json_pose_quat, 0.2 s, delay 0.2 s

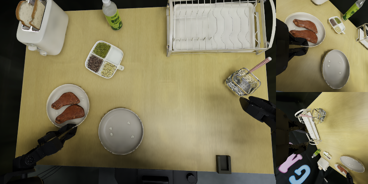R 347 -289 270, 62 44 -64, -10 86 49, 40. L 233 375 40, 44 -33 -84, -84 -48 -25, 3. Camera 300 1 854, 12 9 -99, 1 -100 -9
{"right": {"position": [0.347, -0.289, 0.270], "rotation": [0.333, 0.039, 0.906, 0.259], "gripper": 0.040}, "left": {"position": [0.233, 0.375, 0.040], "rotation": [0.026, 0.813, -0.508, 0.284], "gripper": 0.003}}

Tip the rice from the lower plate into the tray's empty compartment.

{"right": {"position": [0.348, -0.289, 0.270], "gripper": 0.041}, "left": {"position": [0.233, 0.376, 0.039], "rotation": [0.026, 0.814, -0.508, 0.282], "gripper": 0.028}}
